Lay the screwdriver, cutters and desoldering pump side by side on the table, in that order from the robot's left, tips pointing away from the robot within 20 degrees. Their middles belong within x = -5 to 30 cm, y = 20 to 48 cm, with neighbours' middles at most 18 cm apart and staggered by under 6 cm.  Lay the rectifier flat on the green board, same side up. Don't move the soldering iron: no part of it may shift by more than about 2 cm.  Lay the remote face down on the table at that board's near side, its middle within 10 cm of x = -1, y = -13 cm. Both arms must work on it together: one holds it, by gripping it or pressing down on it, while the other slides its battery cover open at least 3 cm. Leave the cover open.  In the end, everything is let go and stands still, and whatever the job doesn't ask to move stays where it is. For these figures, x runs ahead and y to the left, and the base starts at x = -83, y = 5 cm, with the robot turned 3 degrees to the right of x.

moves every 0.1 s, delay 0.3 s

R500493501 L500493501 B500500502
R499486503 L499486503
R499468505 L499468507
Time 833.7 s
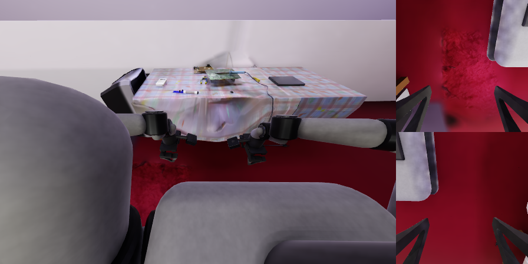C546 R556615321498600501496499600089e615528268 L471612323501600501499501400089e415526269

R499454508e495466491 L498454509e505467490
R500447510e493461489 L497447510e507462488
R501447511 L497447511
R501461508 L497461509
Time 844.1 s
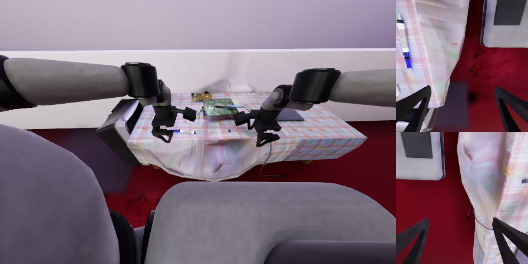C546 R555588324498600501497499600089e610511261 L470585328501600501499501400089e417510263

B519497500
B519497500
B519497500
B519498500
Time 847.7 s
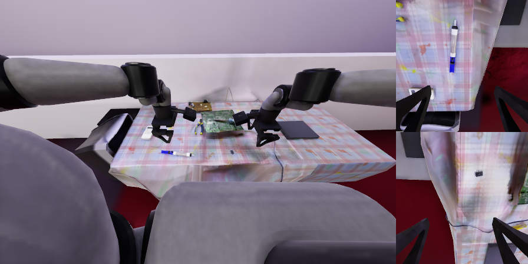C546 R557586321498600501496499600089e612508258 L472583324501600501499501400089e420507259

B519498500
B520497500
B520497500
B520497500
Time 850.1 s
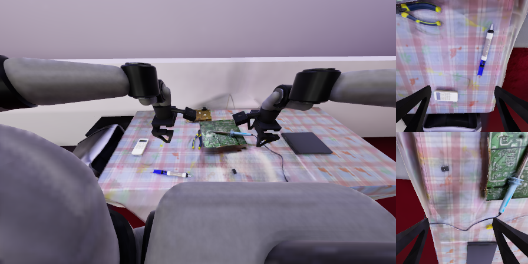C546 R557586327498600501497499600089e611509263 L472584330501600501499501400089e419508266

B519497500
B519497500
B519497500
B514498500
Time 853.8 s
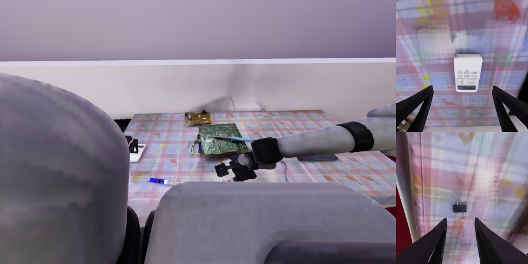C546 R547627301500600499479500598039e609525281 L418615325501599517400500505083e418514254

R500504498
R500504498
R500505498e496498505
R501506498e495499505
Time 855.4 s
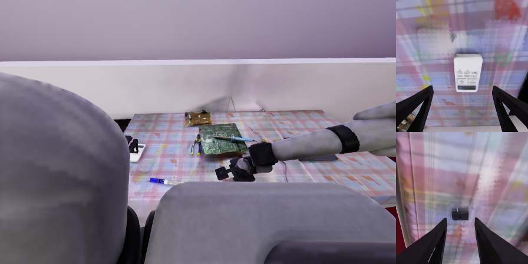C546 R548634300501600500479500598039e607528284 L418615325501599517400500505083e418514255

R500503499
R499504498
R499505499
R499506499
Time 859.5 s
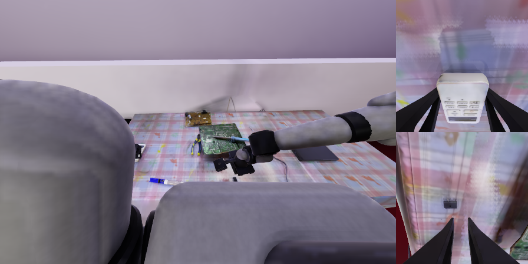C546 R546624305500600502480498598028e606521283 L416635330501599516400500506058e418527265

hold
R499498503
R499498503
R499498503
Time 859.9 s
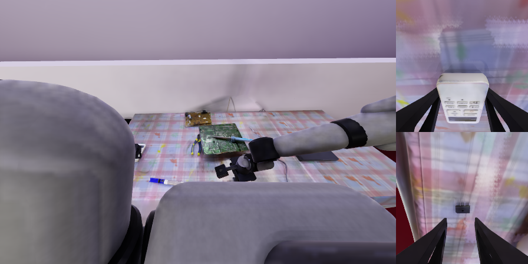C546 R547628300501600500482501598038e606524283 L416635330501599516400500506058e418527265

R499499502
hold
hold
hold
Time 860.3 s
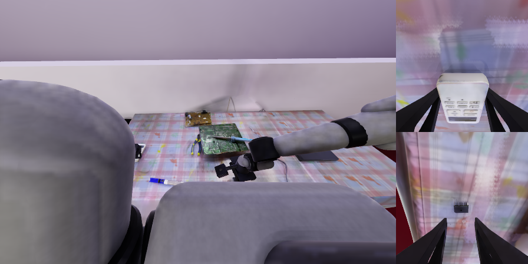C546 R547628300501600500482500598038e606523283 L416635330501599516400500506058e418527265

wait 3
R501501500
R501503500
R501505500
R499504498
R499505498499498501500
R499505498
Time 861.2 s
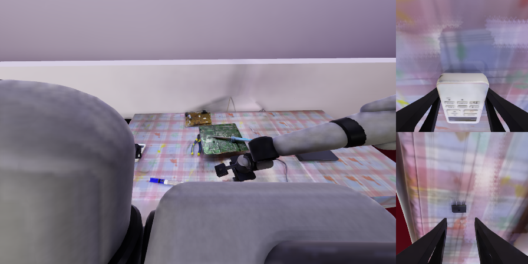C546 R547628301501600501482499598038e606523283 L416635330501599516400500506058e418527265

R500506499
R500505496
R500505497
R501506497500498500500e496498503
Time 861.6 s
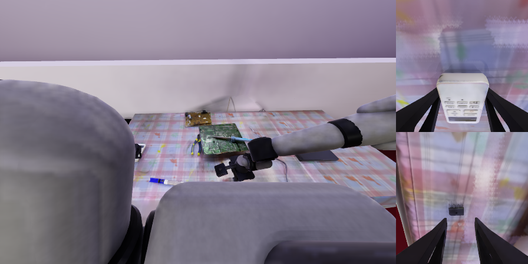C546 R547630302500600501482499598038e605524284 L416635330501599516400500506058e418527265

R501507497e496499504
R501504497
R499502500
R499504499
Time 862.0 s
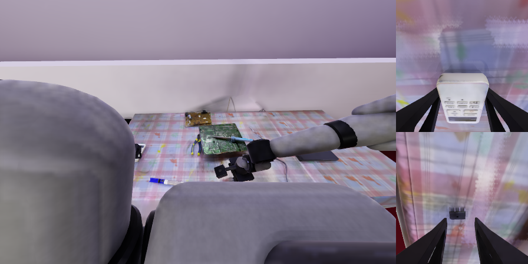C546 R547632301500600500480500598038e605525285 L416635330501599516400500506058e418527265

R500506499
R500504498
R499504498
R499505498
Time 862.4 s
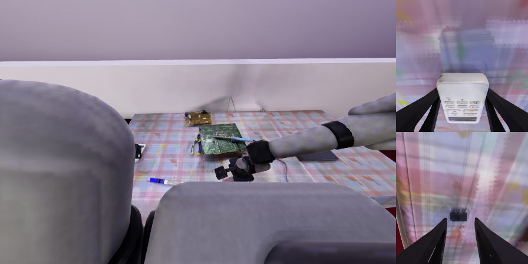C546 R548634301501600501480499598038e604526286 L416635330501599516400500506058e418527265

R499507497
R499504498
R499504498
R499505499
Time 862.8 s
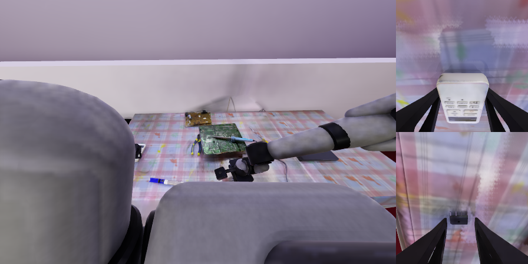C546 R548636301501600500480500598038e604527286 L416635330501599516400500506058e418527265

R499507499
R500500500
hold
hold
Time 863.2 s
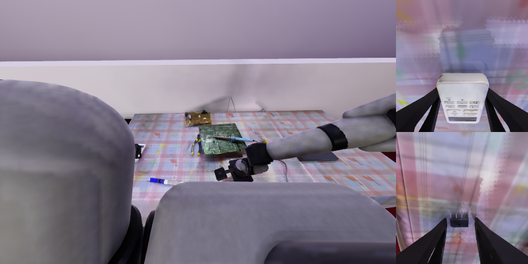C546 R548636301501600500480500598039e604528287 L416635330501599516400500506058e418527265

R501499499
R501498499
R500498499
R502498500
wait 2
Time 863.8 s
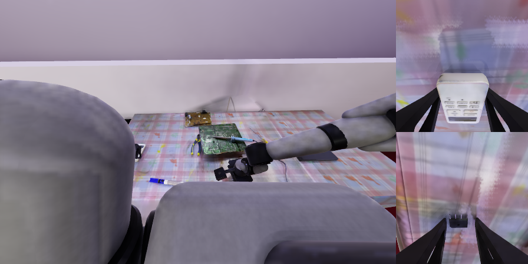C546 R547636301500600500480500598040e604528287 L416635330500599516400500506058e418527265

hold
hold
hold
hold
hold
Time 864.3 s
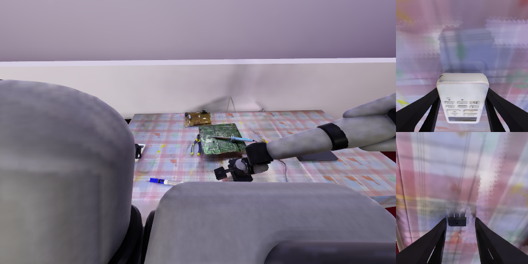C546 R547636302500600501480499598040e604528286 L416635330500599516400500506058e418527265

hold
hold
R500501499500501500469
R500502498500501500469
R500502498500501500482
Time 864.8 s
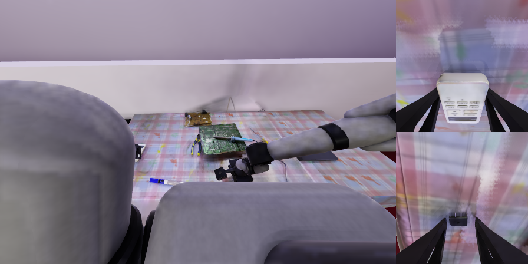C546 R548636302500600501480499598040e604527286 L416635330500599516400500506058e418527265

R499502498500500500486
R500502498500500500486
R500502498500500500486
R500502498
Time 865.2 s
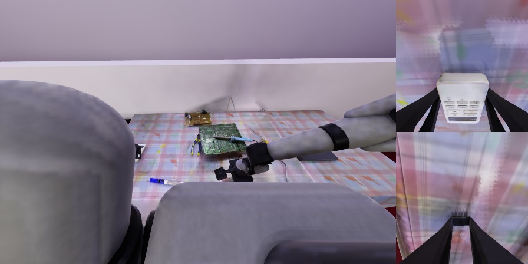C546 R548636302500600501480499598023e604527286 L416635330500599516400500506058e418527265

R500502498
R499501498
R500501498
R500502498
R499502498
R499501498
R500501498
R500496498
R500491498
R500478500
R502467505
R499463515
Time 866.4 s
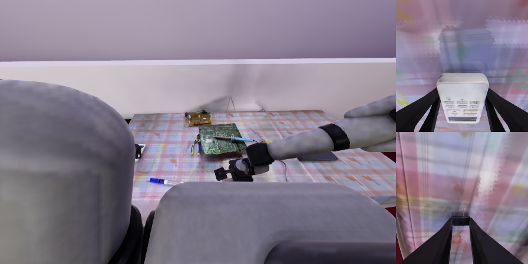C546 R547635301499600501480499598023e604526286 L416635330500599516400500506058e418527265

R496465524
R489473541
R487481548
R483490553
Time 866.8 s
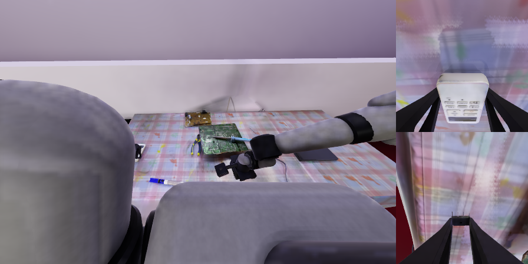C546 R546624302500600500479500598023e604519283 L416635330500599516400500506058e418527265

R479493552
R479498552
R479502550
R482509539
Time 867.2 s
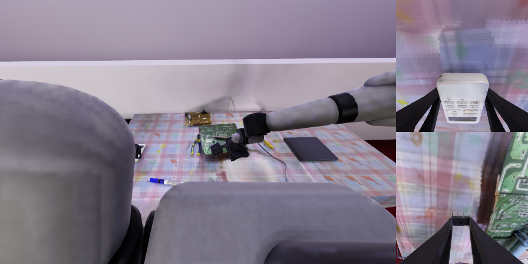C546 R542618322501600501481499598023e600516287 L416635330500599516400500506058e418527265

R484513529
R489516515
R492516508
R495511502
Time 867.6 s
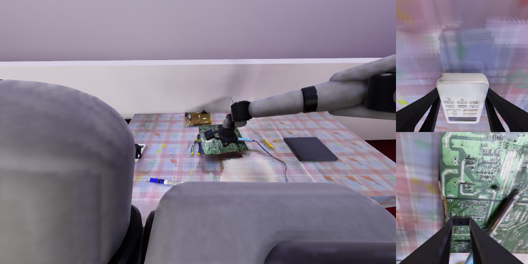C546 R537619340501600502481499598023e592520295 L416635330500599516400500506058e418527265

R496506502
R497501502
R497500502
R496500502
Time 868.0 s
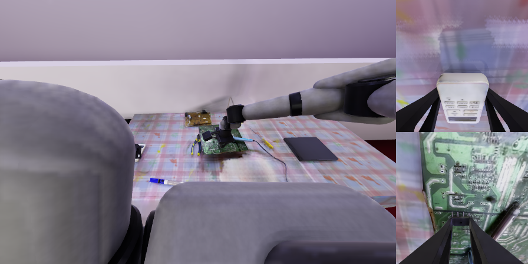C546 R535625343501600500481500598023e589524298 L416635330500599516400500506058e418527265

R496500502
R496499502
R498499502
R499499502
R499499502
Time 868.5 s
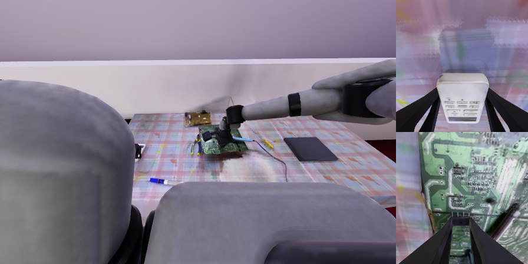C546 R535625343501600500480500598023e589525298 L416635330500599516400500506058e418527265

hold
hold
hold
hold
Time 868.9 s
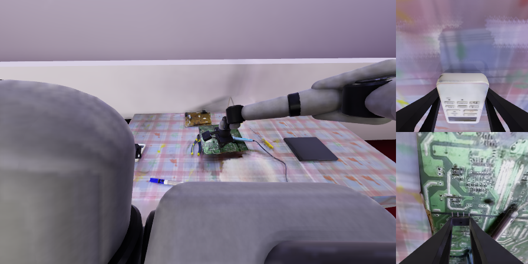C546 R534625343501600501480500598023e589525299 L416635330500599516400500506058e418527265

R500499500500500500514
R500499500500500500513
R500499500500500500511
hold
hold
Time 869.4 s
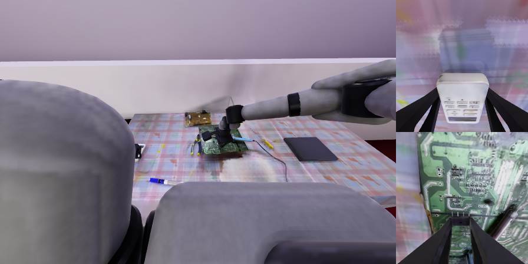C546 R534625343501600501480500598029e589525299 L416635330500599516400500506058e418527265

hold
R500494500 L500495500
R500489500 L500491500
R501479498500501503500 L501481500499499499490
R503472495499501506500 L503472501
R508473490498502514500 L511466499495496495490
R510476486497503521500 L521465496490494491490
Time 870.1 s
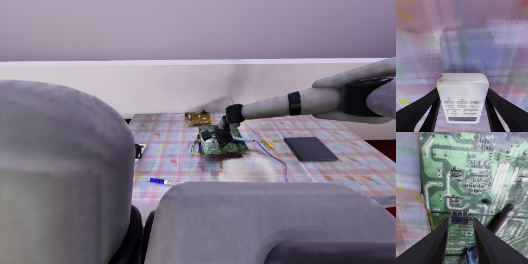C546 R533623343500600501479499598035e590524298 L417634330501599516400500506058e418526265

R515483481497505527540 L534469495485491486490
R517489479496505529540 L543471496483489483490
R517492475494505530540 L551475494481488481490
R515491476494505531522 L552476492480488480490
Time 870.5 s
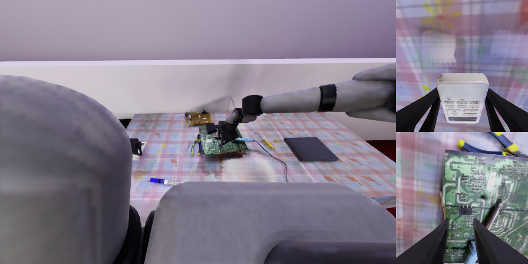C546 R533612340476597499480496598041e600519288 L423623326511599504401511499058e419522265

R513489478495505531511 L551476493480488481490
R514491477495505531500 L550477492479489481490
R514492477495505531500 L551476493479489480490
R515492477494504531500 L552474495481489480490
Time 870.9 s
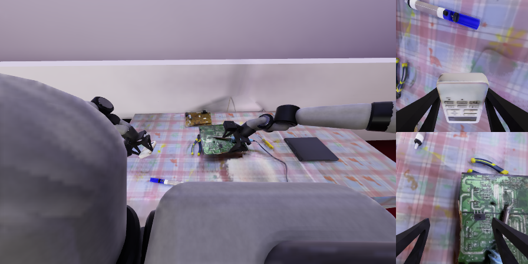C546 R536607330437577495485494599088e614521273 L443614323539590481410534474058e422523272

R513491476494503531500 L552473495481489481490
R513491477494503530500 L552473495481489480490
R512492477494503530500 L551473496481489480490
R512492477495503531500 L553473495481489480490
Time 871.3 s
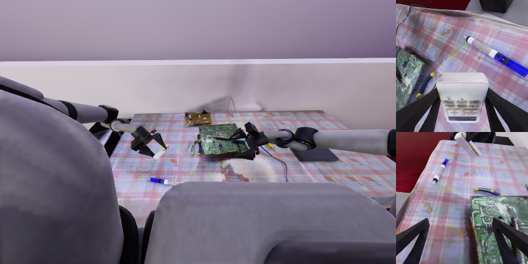C546 R540601322409541495492494599089e619527266 L464606318567566466429545446058e429524281

R510493478495503528500 L552474494481490481490
R508494480495502525500 L553472493480490479490
R504494487497501518500 L550475489479489479490
R503497492498501512500 L551476489479488479490e486511491
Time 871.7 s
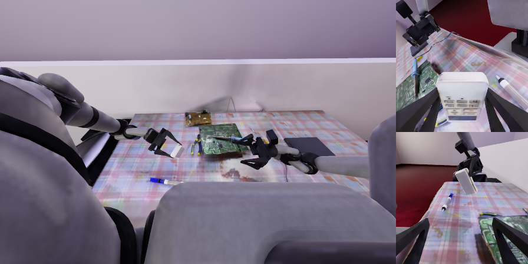C546 R544596313400499497497497600089e621537264 L485596315588533466454542422058e437524287

R501499496499500506500 L550477492478487480490e483516490
L545477493478486480490
L538483492480488483490
L537483494483490484490e495523500
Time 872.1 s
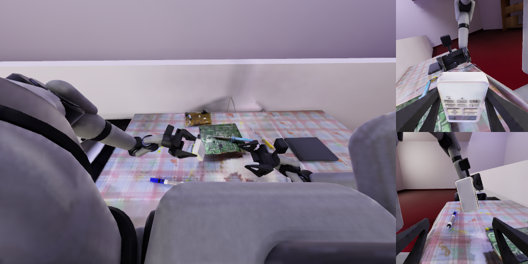C546 R546594308403476499499500600089e621545263 L507586312597496475477527407058e437527287

L528488495488493489490e492522496
L517492496492495492490
L503500500496497498490
hold
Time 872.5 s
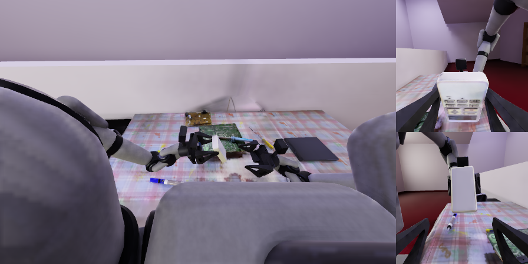C546 R546594308403475499499500600089e621545263 L523578309595469494496505400058e435534287

L500498501
L500498500
L500498501
L500498501
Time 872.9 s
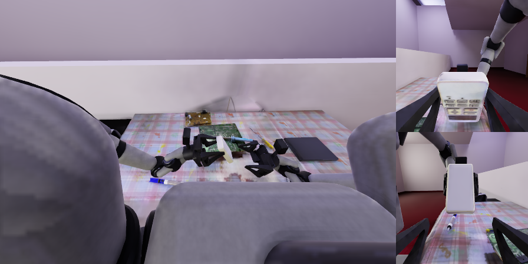C546 R546594308403475499499501600089e621546263 L525578308594465500500500400058e434538286

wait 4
R497498500500500500490
R494497500500500500490
R487495500500500500494
R481493499
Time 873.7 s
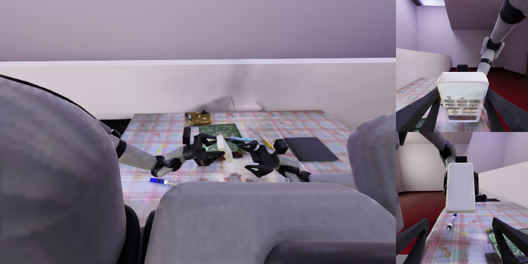C546 R546594308403475499499501600087e621546263 L525577308594465500500500400058e434538286

R474490499
R472490499
R473490499
R477491499
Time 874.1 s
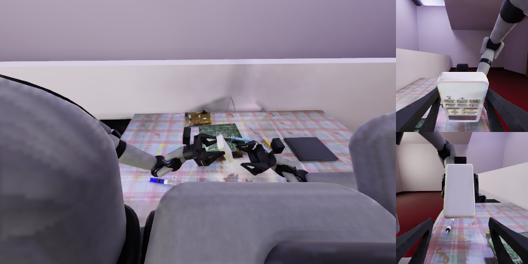C546 R541593309403475500500500600078e621546264 L525577308594465500500500400058e434538286

R484494499
R489495499
R494498499499500499463
R496499498499500500463
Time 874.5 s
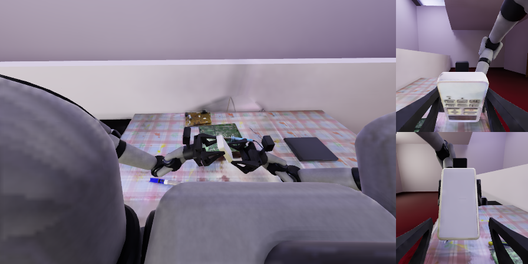C546 R532589309403474500500500600078e620546266 L525577308594465500500500400058e434538286

R498500498500499500477
R499500499500500499484
R498499499500500500484
R498499499500500500484
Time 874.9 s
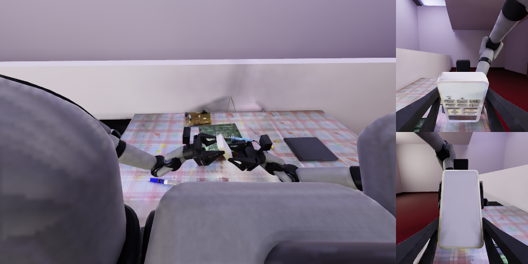C546 R530589309403474500500500600058e619546267 L525577309594465500500500400058e434538286

hold
hold
hold
hold
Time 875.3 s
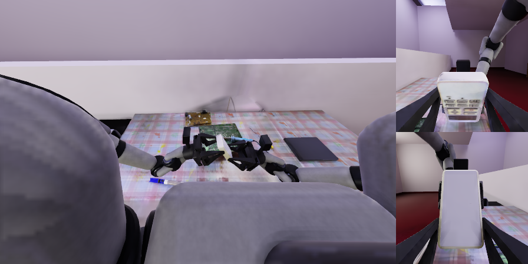C546 R530589309403474500500500600058e619546267 L525577309594465500500500400058e434538286

L500500500500500500525
L500500500500500500525
L500500500500500500521
L500500500500500500505
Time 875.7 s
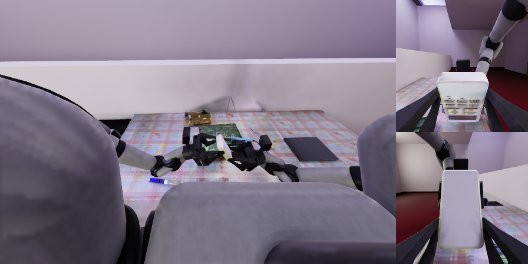C546 R530589309403475500500500600058e619546267 L525578309594465500500500400060e434538286

hold
hold
hold
L494502500
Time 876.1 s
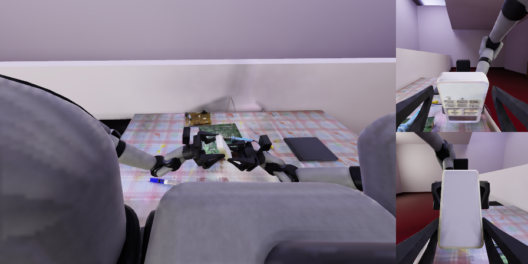C546 R530589308403474500500501600058e619546267 L525578309594465500500500400082e433538286

L488504500
R502504500500500497490 L480509500500499503500
R503508500500500494490 L473515503499498507500e479498477
R506518500500500487490 L474520501499498514500e479488475
R510526499499501481490 L478523499499498520500
R514533498500501475490 L488524497499499527500
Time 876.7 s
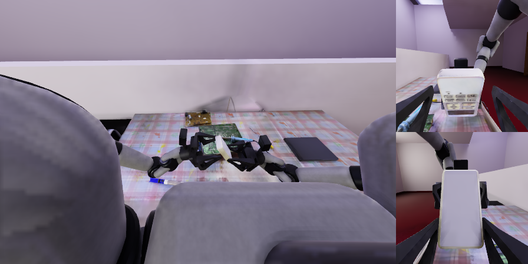C546 R529589308403476499499500600058e619545267 L521579308594467498498501400082e432536284

R516537499500501472490 L497520501501499529500
R516537499500501472490 L503522502502499530500e497467484
R515535499501501472490 L505528500502499531500e498474486
R515535498501501472490 L510536499501499530500
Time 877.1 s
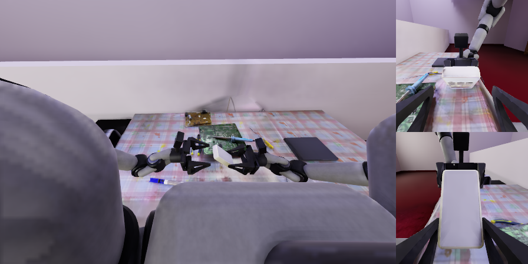C546 R532601307400504498498501600058e620539265 L515590306600497499499498400082e427528277

R515535499501501472490 L515541498501499530500
R514534499500501474490 L522542495500501527460
R513533499500500476490 L523538494500502523460e515511526
R509528499501500482490 L517528497501500516460e509515518
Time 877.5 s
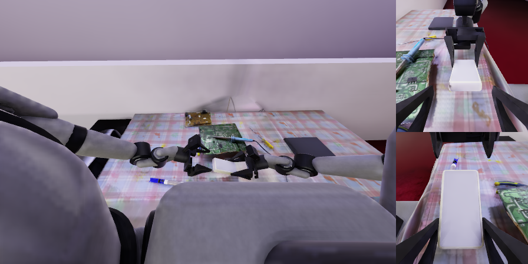C546 R538616305410543499499501600058e620531264 L517604307591540501501499400082e428519274

R504523499501500488490 L513517497500500509460
R501518499500500494490 L504511495499500505467
R500515500 L502503499500500501482
R500511500
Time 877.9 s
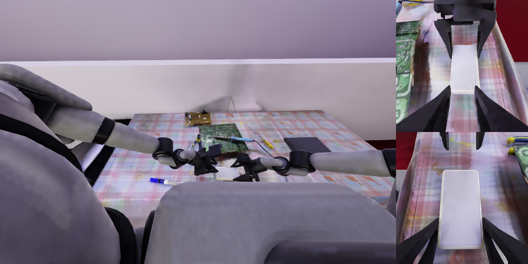C546 R543629305427568500500501600058e619529265 L524617305576565500500500400026e433521283

R501509498
R500504500
R501502500 Le496504498
R501502500 Le496503498
